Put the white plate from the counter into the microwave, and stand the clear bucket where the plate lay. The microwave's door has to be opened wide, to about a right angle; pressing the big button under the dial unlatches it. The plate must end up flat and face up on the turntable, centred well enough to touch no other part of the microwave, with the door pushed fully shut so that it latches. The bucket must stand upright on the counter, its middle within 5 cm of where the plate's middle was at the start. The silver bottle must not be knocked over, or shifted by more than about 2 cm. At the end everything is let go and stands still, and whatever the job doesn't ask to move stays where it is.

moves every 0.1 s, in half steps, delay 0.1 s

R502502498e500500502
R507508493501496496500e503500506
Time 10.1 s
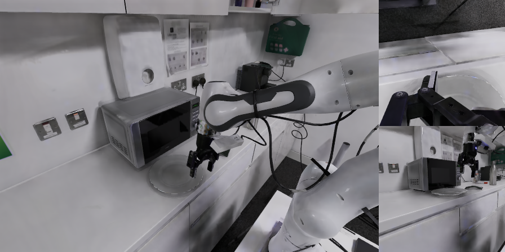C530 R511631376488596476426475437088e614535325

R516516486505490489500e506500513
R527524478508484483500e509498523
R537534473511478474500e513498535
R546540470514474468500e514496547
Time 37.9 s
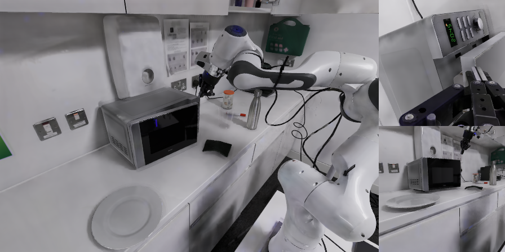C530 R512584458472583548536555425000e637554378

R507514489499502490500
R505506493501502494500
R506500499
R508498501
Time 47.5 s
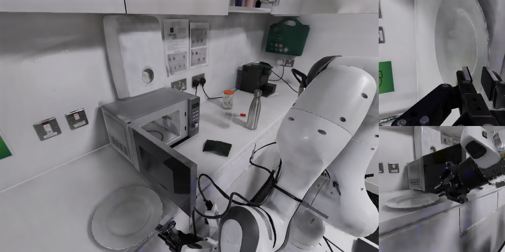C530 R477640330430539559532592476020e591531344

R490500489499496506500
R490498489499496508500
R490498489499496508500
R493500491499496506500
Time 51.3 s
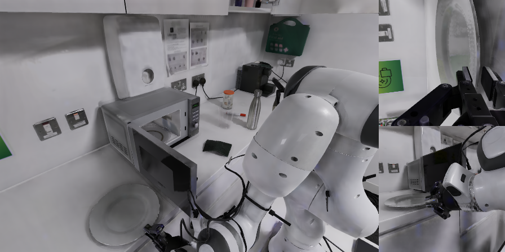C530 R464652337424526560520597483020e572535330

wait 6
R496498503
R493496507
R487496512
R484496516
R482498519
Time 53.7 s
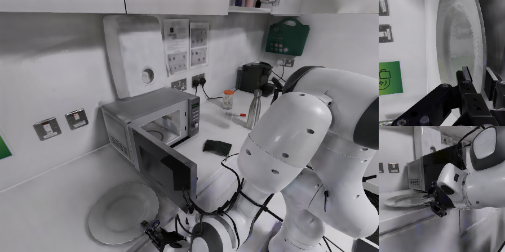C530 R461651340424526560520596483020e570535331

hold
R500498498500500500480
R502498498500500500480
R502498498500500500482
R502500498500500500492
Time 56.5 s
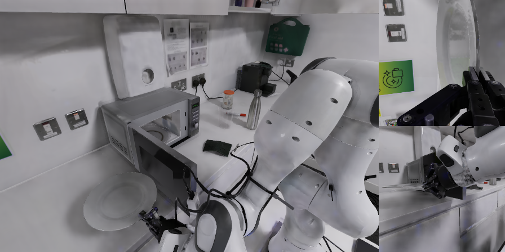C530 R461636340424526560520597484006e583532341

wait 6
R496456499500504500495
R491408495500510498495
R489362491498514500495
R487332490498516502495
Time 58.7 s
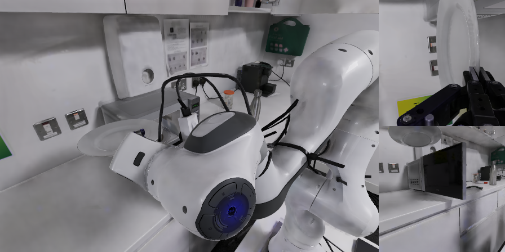C530 R465573348448536577520593470006e603533356

R551470576498510500495
R557476581500512500495
R547480562500508500495
R549480564500508500495
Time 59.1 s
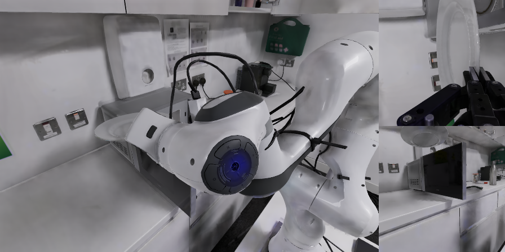C530 R472571359453539579520592466006e609536362

R552480568500508500495
R557480577500510500495
R547480562500508502495
R549480564500508502495
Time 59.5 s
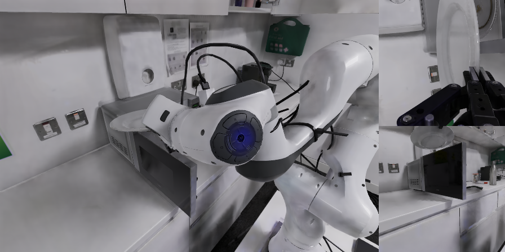C530 R479570369457542580520591463006e616539367

R551478566500508502495
R557476575500510500495
R545478563502508502495
R547480564500508502495
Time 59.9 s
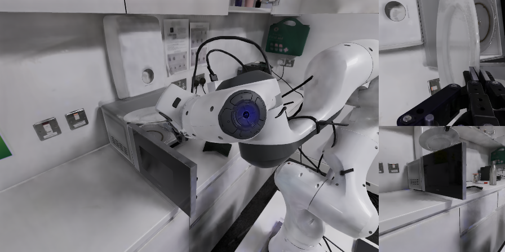C530 R486569378461545580520589459006e623543371

R549484566502508502495
R552484570502508502495
R554500571502508502495
R552514574502506502495
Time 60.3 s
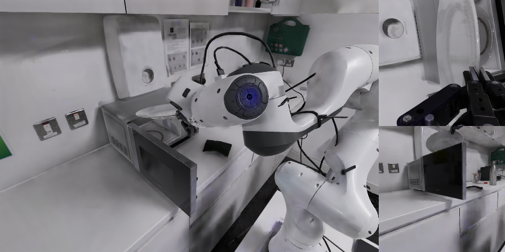C530 R492570388464549580520587455006e629547374

R539510553504504503495
R530524542509500505495
R521536536511496507495
R512530529511496507495
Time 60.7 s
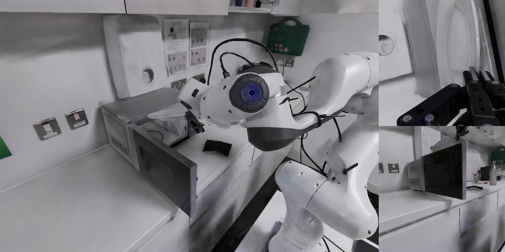C530 R499578394467552579522585452006e635552377

R507542521511494509495
R502550516512492511495
R498552512512492513495
R498560512510492513495
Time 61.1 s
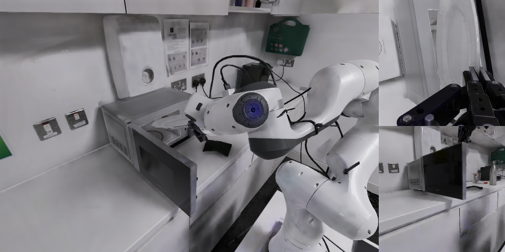C530 R500589396465552578525585454006e638556379

R498564512510492513495
R498558512510492513495
R487556524510490515495
R476554533510490515495
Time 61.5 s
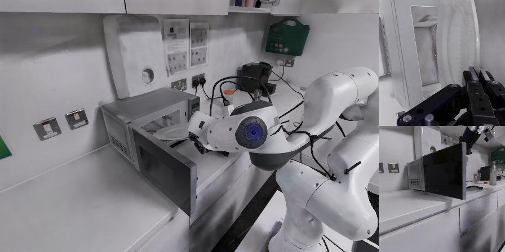C530 R500602397462552576526585455006e640559380

R474538534510492515495
R463528543512492515495
R449520553514492514495
R443514558514492512495
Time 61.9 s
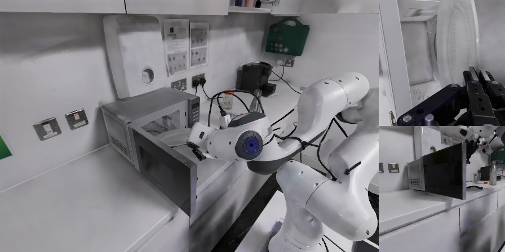C530 R497611403457550575526587457006e640559382

R436516565514492512495
R429512570514492512495
R424506569514492512495
R419508569514492512495
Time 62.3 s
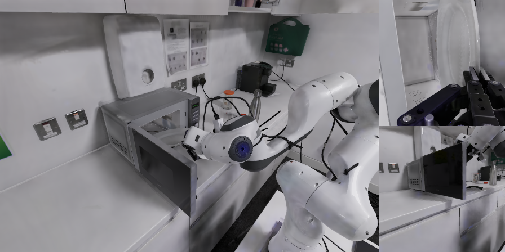C530 R491618412453547575525588460006e635557383

R412508568514490512495
R414506564514490512495
R412506566513490510495e398446496
R410504567513490510495e395450496
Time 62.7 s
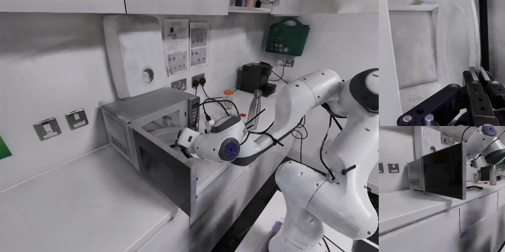C530 R483624421449544574525590464006e626553386

R417498560513492510495
R415496562513492510495
R412494562512492511495
R422490553512492511495
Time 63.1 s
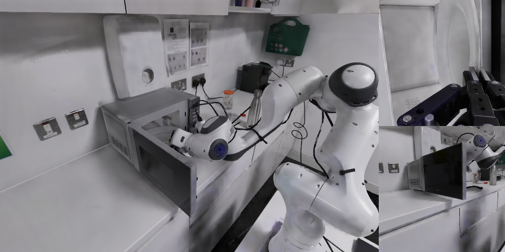C530 R475628430447542574525591467006e615550389

R419488555510492511495
R417488560510492511495
R426484550510494511495
R428482550510494511495
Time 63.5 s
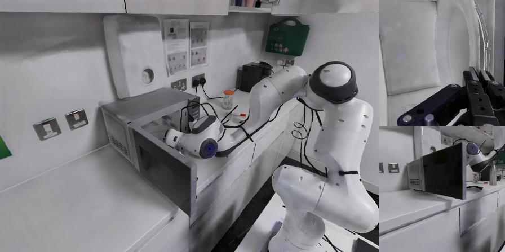C530 R466632438446540574525591468006e605551392

R433480543510494511495
R437480541508494511495
R446476532506494511495
R455480522506494511495
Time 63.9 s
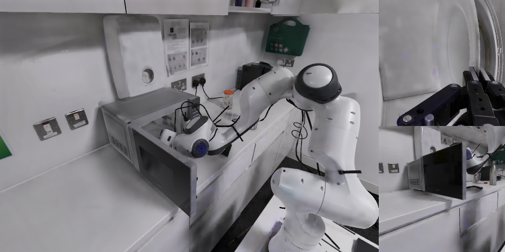C530 R460635444445539574525592471006e598552396

R462484517504494512495
R465490513504494512495
R471488510502494512495
R474492505502494512495
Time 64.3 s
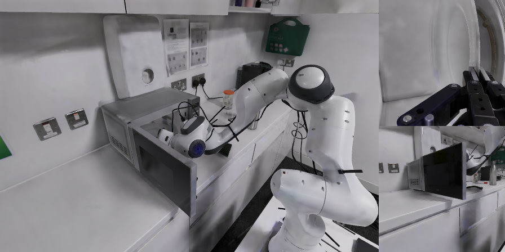C530 R458636446444537574525593472006e595554397

R478496503501496510495
R480500503499496510495
R480504501499496508495
R482502500499498508495
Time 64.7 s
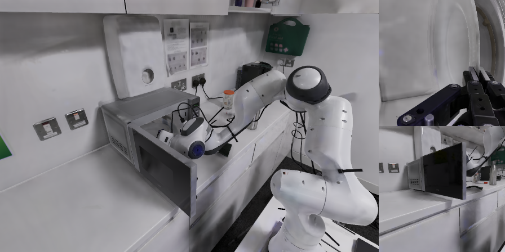C530 R457637447443536574525593473006e594555398

R484498500499498508495
R484492500499498510495
R486492500499498508495
R486490500499498508495
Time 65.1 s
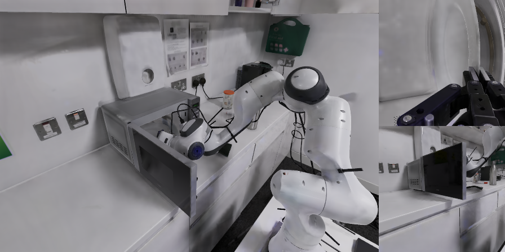C530 R457638447443536574524593473006e594556399

R486490500499498508495
R488490500499498508495
R490490499501498506495
R492490499
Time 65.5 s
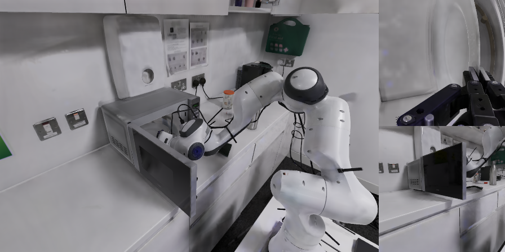C530 R456638447442535574522594472006e594556400

R494490501
R496492501
R498494500
R500496500
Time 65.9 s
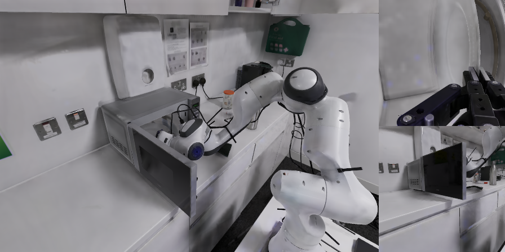C530 R455637447442534573521594473006e594557400

hold
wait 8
R502498500500500500526
R502498500500500500526
R502498500500500500525
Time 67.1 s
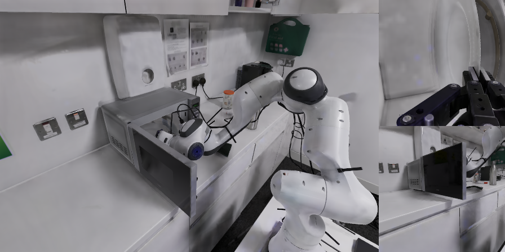C530 R454637447441534574521594473016e593556400

R504500499500500500516
R504502497500500498507
R504504497
R504504497
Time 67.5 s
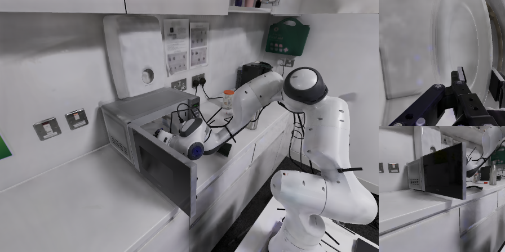C530 R454636447441534574521594474032e594556399

R504504499
R504506499
R504506499
R504504499
R504504499
R518504483
R530502468
R545492447
R558482434
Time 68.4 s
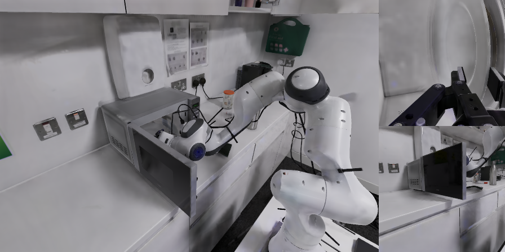C530 R457637443440534572522594473032e596554398

R553484442
R559478444500506498469
R561472443497506496469
R563464441496508497471
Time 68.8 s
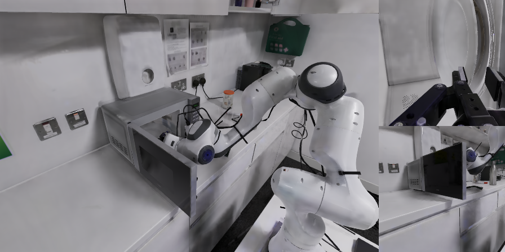C530 R464633434440536572522593472020e602549391

R566442437487510490481
R568422434479512483490
R566396437471512478500
R564380437465512477500
